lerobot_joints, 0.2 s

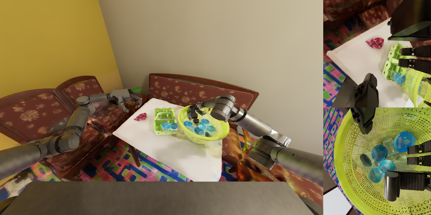R joints -46 78 -145 98 13 -78 -148, 518 -263 168, -53 -10 -84, -83 27 49, 111, tips -59 -34 151, -96 -159 147, -71 -179 144, -6 -90 64. L joints -137 -77 -100 48 -86 -81 -98, 587 220 233, -22 -14 -96, 78 -62 -9, 77, tips -58 70 137, -73 153 129, -53 184 130, -11 105 32. Torso joints 33. Base. Camera 55 -2 664, 78 0 -63, 0 -100 1
{"right_j1.pos": -46.3, "right_j2.pos": 77.8, "right_j3.pos": -145.2, "right_j4.pos": 97.9, "right_j5.pos": 12.9, "right_j6.pos": -77.9, "right_j7.pos": -147.7, "right_grip.pos": 89, "right_thumb_x.pos": -59.4, "right_thumb_y.pos": -34.1, "right_thumb_z.pos": 150.8, "right_index_x.pos": -95.7, "right_index_y.pos": -159.3, "right_index_z.pos": 147.2, "right_middle_x.pos": -71.2, "right_middle_y.pos": -179.2, "right_middle_z.pos": 144.1, "right_ring_x.pos": -5.6, "right_ring_y.pos": -90.0, "right_ring_z.pos": 63.6, "left_j1.pos": -137.1, "left_j2.pos": -76.9, "left_j3.pos": -99.9, "left_j4.pos": 48.1, "left_j5.pos": -85.7, "left_j6.pos": -81.1, "left_j7.pos": -97.8, "left_grip.pos": 60, "left_thumb_x.pos": -58.0, "left_thumb_y.pos": 69.6, "left_thumb_z.pos": 137.5, "left_index_x.pos": -72.6, "left_index_y.pos": 152.9, "left_index_z.pos": 129.2, "left_middle_x.pos": -53.5, "left_middle_y.pos": 184.3, "left_middle_z.pos": 129.7, "left_ring_x.pos": -11.0, "left_ring_y.pos": 104.8, "left_ring_z.pos": 32.5, "t1.pos": 32.7, "forward.pos": 0.0, "left.pos": 0.0, "turn_left.pos": 0.0}

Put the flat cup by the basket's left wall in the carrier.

{"right_j1.pos": -46.1, "right_j2.pos": 77.4, "right_j3.pos": -145.1, "right_j4.pos": 97.5, "right_j5.pos": 13.0, "right_j6.pos": -77.3, "right_j7.pos": -148.2, "right_grip.pos": 91, "right_thumb_x.pos": -59.4, "right_thumb_y.pos": -34.5, "right_thumb_z.pos": 150.7, "right_index_x.pos": -95.4, "right_index_y.pos": -159.0, "right_index_z.pos": 147.2, "right_middle_x.pos": -71.2, "right_middle_y.pos": -179.1, "right_middle_z.pos": 144.1, "right_ring_x.pos": -5.6, "right_ring_y.pos": -90.0, "right_ring_z.pos": 63.8, "left_j1.pos": -137.1, "left_j2.pos": -76.9, "left_j3.pos": -99.9, "left_j4.pos": 48.1, "left_j5.pos": -85.7, "left_j6.pos": -81.1, "left_j7.pos": -97.8, "left_grip.pos": 62, "left_thumb_x.pos": -58.0, "left_thumb_y.pos": 69.8, "left_thumb_z.pos": 137.4, "left_index_x.pos": -72.4, "left_index_y.pos": 152.5, "left_index_z.pos": 129.2, "left_middle_x.pos": -53.2, "left_middle_y.pos": 183.8, "left_middle_z.pos": 129.7, "left_ring_x.pos": -11.0, "left_ring_y.pos": 104.8, "left_ring_z.pos": 32.2, "t1.pos": 32.7, "forward.pos": 0.0, "left.pos": 0.0, "turn_left.pos": 0.0}
